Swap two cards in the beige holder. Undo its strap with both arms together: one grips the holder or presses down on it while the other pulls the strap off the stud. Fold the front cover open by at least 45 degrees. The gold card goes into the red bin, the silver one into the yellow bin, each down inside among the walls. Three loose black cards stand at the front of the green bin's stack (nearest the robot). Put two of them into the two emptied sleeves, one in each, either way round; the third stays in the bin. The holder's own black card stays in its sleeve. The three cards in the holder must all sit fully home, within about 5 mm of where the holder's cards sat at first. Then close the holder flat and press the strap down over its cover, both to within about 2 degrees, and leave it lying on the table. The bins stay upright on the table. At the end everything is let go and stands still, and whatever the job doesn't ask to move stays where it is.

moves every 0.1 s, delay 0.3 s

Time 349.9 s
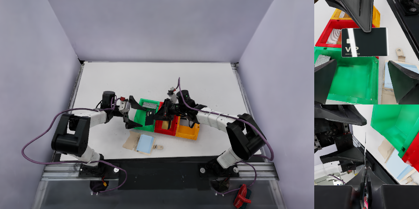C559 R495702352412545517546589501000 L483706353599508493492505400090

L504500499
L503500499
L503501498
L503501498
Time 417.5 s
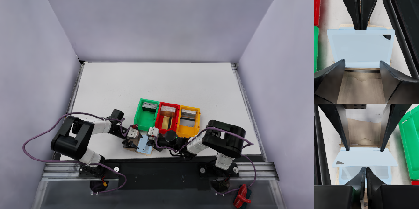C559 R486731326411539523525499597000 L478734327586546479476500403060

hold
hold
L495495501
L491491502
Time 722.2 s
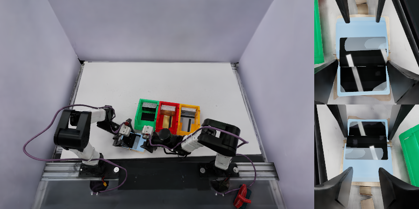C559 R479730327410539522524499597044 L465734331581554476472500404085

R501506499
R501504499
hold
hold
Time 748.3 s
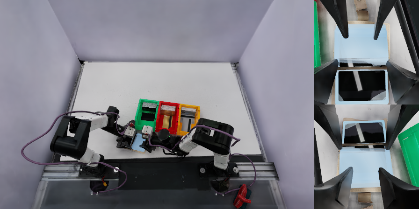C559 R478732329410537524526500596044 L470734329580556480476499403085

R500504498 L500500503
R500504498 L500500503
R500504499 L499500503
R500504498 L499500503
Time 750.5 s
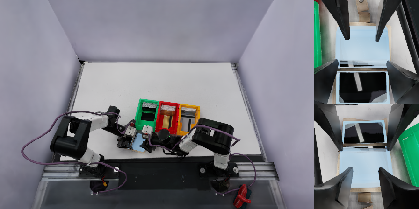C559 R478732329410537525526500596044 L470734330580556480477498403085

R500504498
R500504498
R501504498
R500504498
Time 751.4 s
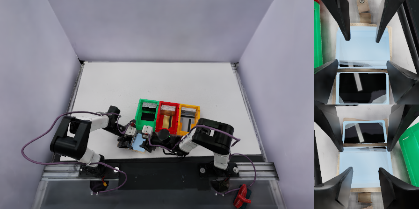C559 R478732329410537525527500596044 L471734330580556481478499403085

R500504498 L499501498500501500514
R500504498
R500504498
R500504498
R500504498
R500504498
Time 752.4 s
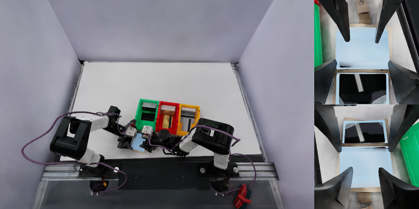C559 R478732329411537525527500596044 L471734330581556480476500403090

R500504498 L497501500
R500504499 L497501499
R500503499 L496501499
R500503499 L496501499
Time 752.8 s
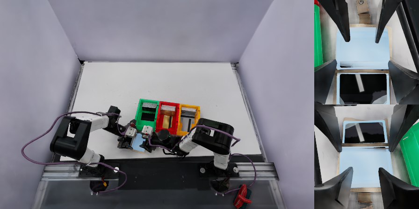C559 R478733329411537525527500596044 L471734330581556480475501403090

R500503499 L495501499498499502500
R500503499 L495501499497499502500
R500503499 L495501499497499502500
R500503499 L495501500497498502500
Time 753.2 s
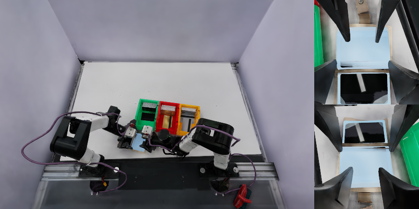C559 R478733329411537525527500596044 L471734330581556480475502403090

R500503499 L496501501498498501500
R500503499 L496501501498498501500
R500503499 L497501501498499501500
R500503499 L497501500
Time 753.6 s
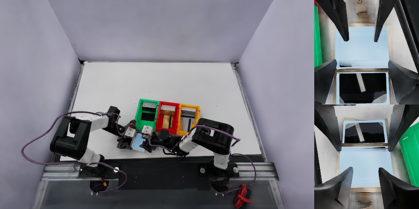C559 R478733329411537525527500596044 L470734330580556480475502403090

R500504499
R500503499
R500503499
R500503499
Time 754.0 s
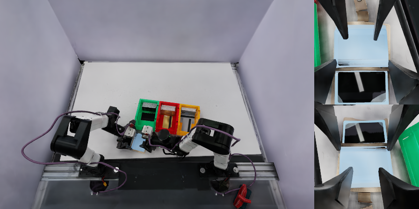C559 R478733329411537525527500596044 L470735329580556480475500403091

R500503499
R500503499
R500503499
R500503499
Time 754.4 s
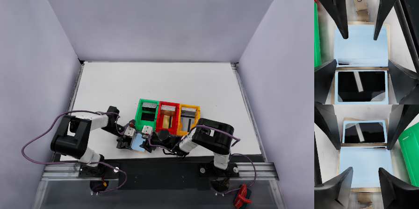C559 R478733329411537525527500596044 L470734329580556479475499403091

R500503499
R500503499 L499501502
R500503499 L499501502
R500503499 L499502501
R500503499 L499501501
R500503499
R500503499
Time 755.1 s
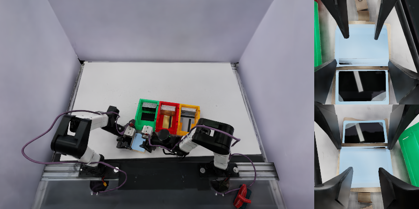C559 R478733329411537525527500596044 L469734330580556479476499403091

R500503499 L499501500500500501495
R500503499 L499501500500500501495
R500503499
R500503499
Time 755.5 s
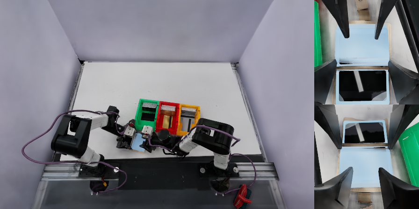C559 R478733329411537525527500596044 L469735330580556480475500403090

R500503499
R500503499
R500503499 L499501500500500501495
R500503499 L500500500500500500495
R500503499
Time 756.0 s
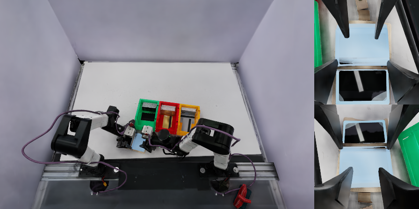C559 R478733329411537525527500596044 L469735330580556480475500403086

R500503499
R500503499
R500503499
R500503499
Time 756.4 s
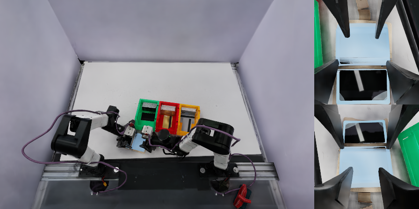C559 R478733329411537525527500596044 L469735330580556480475500403083

R500503499
R500503499
R500503499
R500503499
R500503499
R500503499
R500503499
R500503499
R500503499
R500503499
R500503499
R500503499
R500503499
R500503499 L501501499
R500503499
R500503499 L501501499
R500503499 L502501499
R500503499 L502501498
R500503499 L503501498
R500503499 L503501499
R500503499 L503500499
R500503499 L503500498
R500503499 L503500498
R500503499 L504500498
R500503499 L503500498
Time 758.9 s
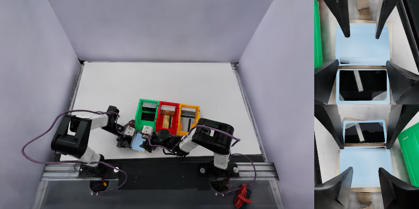C559 R478733329411537525526500596044 L469735330580556480476499403083

R500503499 L503500498
R500503499 L503500498
R500503499 L503500498
R500503499 L503500498
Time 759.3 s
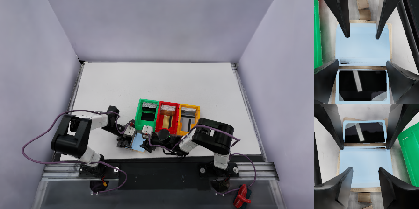C559 R478733329411537525526499596044 L469735330580556480477499403083

R500503499 L503500498
R500503499 L503500498
R500503499 L503500498
R500503499 L501498499
R500503499 L499496501
R500503499 L498491502
R500503499 L496487503
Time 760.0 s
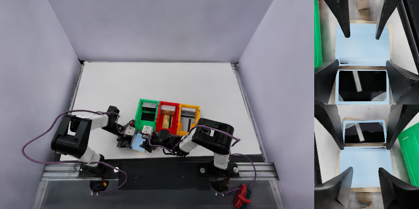C559 R478733329411537525526499596044 L469735330580556480477498403083

R500503499 L492482503501499500500
R500503499 L488479504501496500500
R500498499 L480479507501490500495
R500493499 L473481510502485500495
R501487499 L467485512502480500494
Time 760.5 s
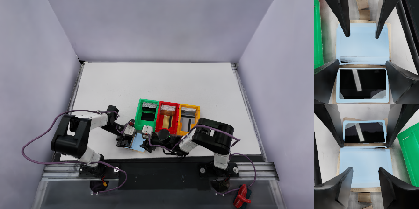C559 R478733329411537525526499596044 L468733330580556481478498402082

R501482499 L465488510502478500494
R506479498499499498500 L465497505501479498494
R509477497499499496500 L465503503500481495494
R505477499 L477504501500488495494
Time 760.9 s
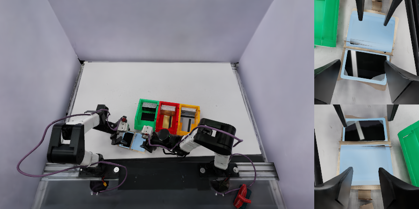C559 R480733328412541524526500596044 L458728335583556500499501400074

R507474499500499497500 L485503500500492494494
R505469500501499499500 L493501499502496494494
R503461501502499501500 L493501500502495494494
R497460504503499504506 L496499500501496495494
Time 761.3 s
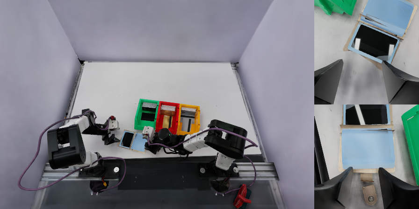C559 R487735325420556521526501597044 L448730337582555515518500402066

R493463506504499506506 L500497499501499496494
R487465508505499508500 L503495499501500496494
R481462510506499511500 L503496499501500496494
R475461513508499514500 L503495499501500496494
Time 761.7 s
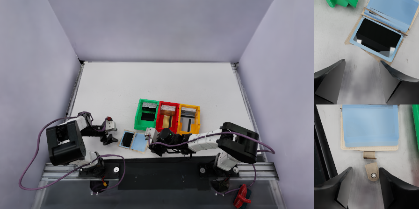C559 R496735322428567518526503596049 L446732337582553519523500403058

R472464514508499516500 L503495499500500497494
R470466515508499517500 L503496499500500497494
R470469515508499517500 L502497499500500498494
R470469515508499517500 L501498500500500499494
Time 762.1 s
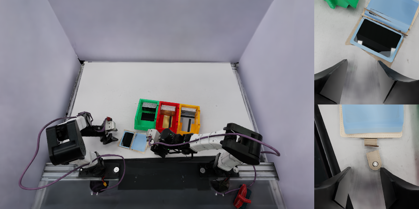C559 R499736320431571516526503596049 L446731337583552519522500403050

R470469514508499517500 L500499500500500500494
R471469514508499516500 L499500501500500500494
R471469513508499516500 L499500501500500500494
R471469514508499516500 L499500501500500501494
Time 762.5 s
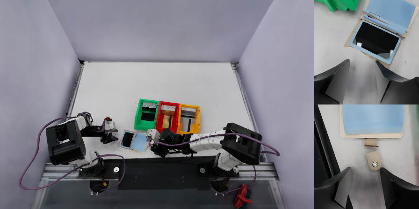C559 R498736320431571516526503597049 L447731337584550519522500403041

R471469514508499516500 L499500502501500501494
R472470514508500516500 L499499502501500501494
R473471512507500515500 L499499502501500501494
R476473510506500514500 L499499502501500501494
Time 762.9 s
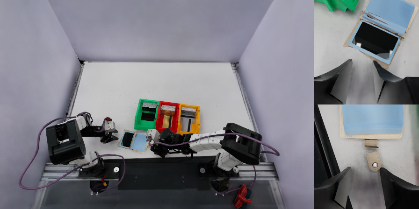C559 R498736321430570517525502597049 L447731336584550519522499403033

R480477509505500512500 L499500502501500501494
R483480508504500510500 L499500502501500501494
R487484506503500507500 L499499502501500501494
R491489504502500505500 L499499502501500501494
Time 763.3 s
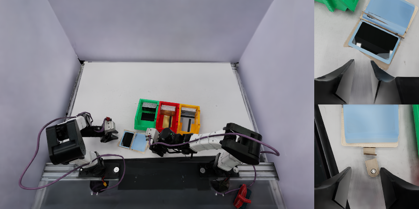C559 R495733322426565518525501597049 L447731336584550519522499403026

R496494501 L499500502501500501494
L499500501500500500494
R502501499 L500501501500500500494
R502502499 L500501501500500500495
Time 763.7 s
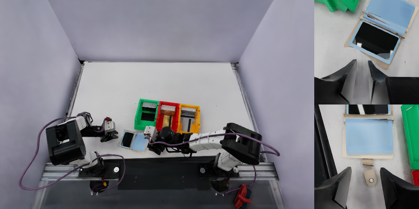C559 R491729324422559520525500597049 L447730337584550519522500403018

R502502499
R502502499
R502502499
R502502499
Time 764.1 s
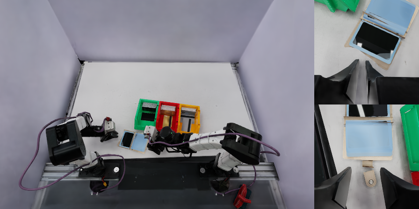C559 R490728324421558520525500597049 L446730337584550520522500403010

R502501499
R502501499
R502502499
R502502499
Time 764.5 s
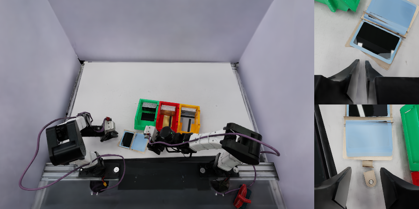C559 R490728324421558520525500597049 L446730337584550520523501403010

R502502499
R502502499
R502502499
R503507502 L498503497
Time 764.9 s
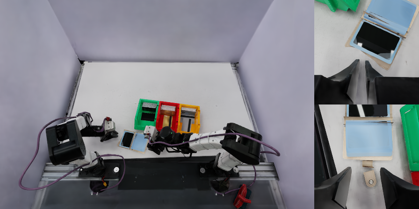C559 R490728324421558520525500597049 L446731337584550520523500403010

R504511504 L497505496
R503511504 L497506495
R501512504 L497507494
R499513502 L497508494
R499513501 L498507493
R500513500 L499508493
R499512499 L499508493
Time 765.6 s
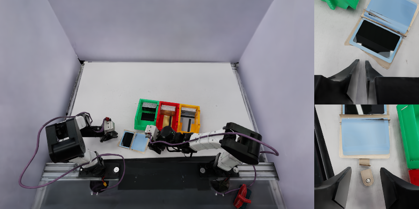C559 R491730325422558522526500597049 L446732337584550520523499403010

R499512499 L500509493
R499512499 L500510492
R499510500 L500508493
R499509500 L500507493
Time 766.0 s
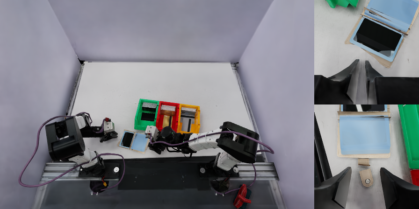C559 R492732325422559521526500597049 L445733337584550520523500403010

R499508499 L500505493
R499508499 L500505493
R500508499499498499494 L500505492
R500508499499498499494 L500505492
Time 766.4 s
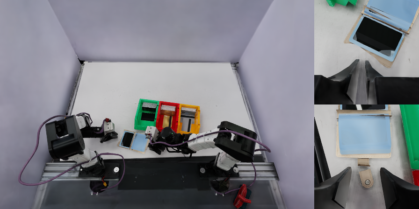C559 R491733326422558521526500597049 L445734337584550520523500403010

R500508499499498499488 L500504493
R500506499499498499488 L500503496
R499503499500499500488 L500502497
R499500500500499500488 L499502498
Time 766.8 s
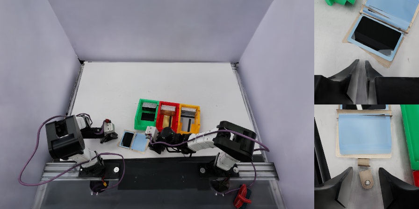C559 R492734326422559520525500597041 L445734336585549520523500403010

R499500500500500500488
R500500500500500500488
R500500500500500500488
R500500500500500500490
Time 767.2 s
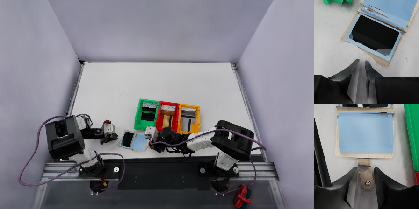C559 R491735325422559519524500597025 L445735335584550520522500403010

R500500500500500500494
R500500500500500500494
R500500500500500500494
R500500500500500500504
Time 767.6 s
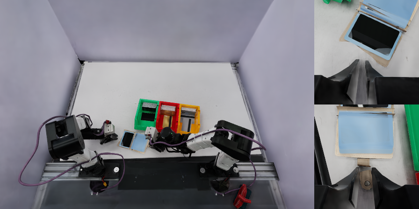C559 R491735325421559519524500597019 L445735335584550519522500403010

hold
hold
R500500500500500500490
hold
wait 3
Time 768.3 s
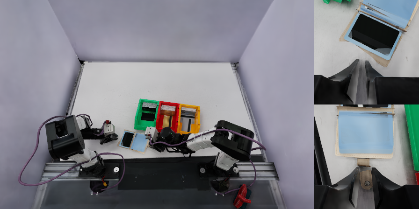C559 R491735325421559519524500597019 L445735335584550519522500403010

R500495500501500502490
R500490500501500504490
R500484500502500506490
R500478500502500508490
R499473501503500510490
R496468502503500512490
R494466502503500513490
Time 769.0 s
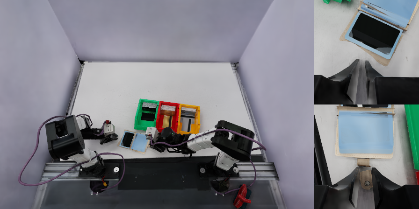C559 R492735325421558519524500597019 L445735335584550519522500403010

R493465502503500514490
R493465502503500514490
R494465502503501514490
R493470502503501512490
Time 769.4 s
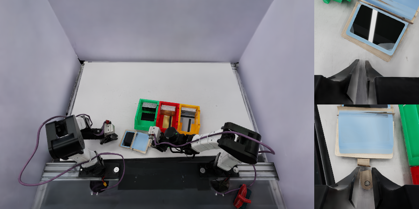C559 R493731325418553520524500597019 L445735335584550519522500403010

R493475502502501510490
R493480502501501508490
R494483502501501507490
R495483501501501507490
